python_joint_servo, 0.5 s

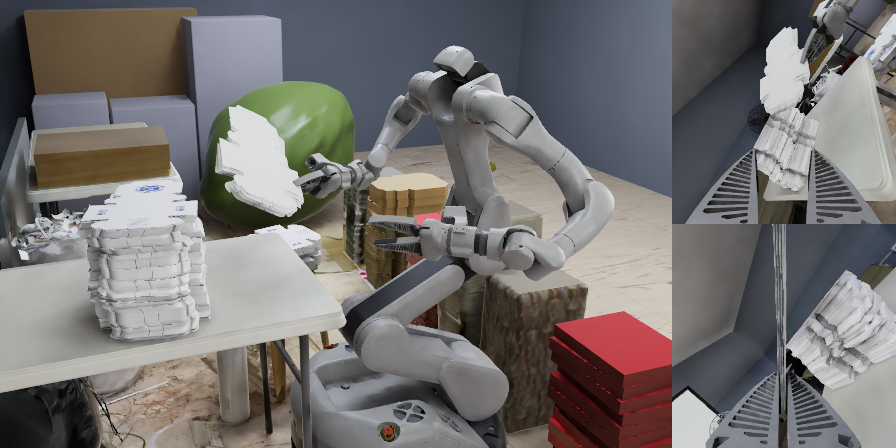R joints -124 -67 0 -133 97 26 23, 427 -124 243, 80 58 14, 44 -43 -79, 8. L joints 119 22 -42 -113 2 -61 -39, 340 263 226, 74 -67 -4, -33 -32 -89, 69. Camera 965 1687 814, -32 -88 -34, -94 34 0
right.servo_j([-2.161, -1.171, 0.003, -2.329, 1.687, 0.457, 0.402])
right.gripper.move(0.008)
left.servo_j([2.078, 0.382, -0.730, -1.965, 0.034, -1.058, -0.685])
left.gripper.move(0.069)

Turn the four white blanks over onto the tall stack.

right.servo_j([-1.751, -1.040, -0.116, -2.598, 2.298, 0.335, 0.075])
right.gripper.move(0.003)
left.servo_j([1.896, 0.319, -0.884, -1.915, 0.601, -1.386, -0.281])
left.gripper.move(0.070)
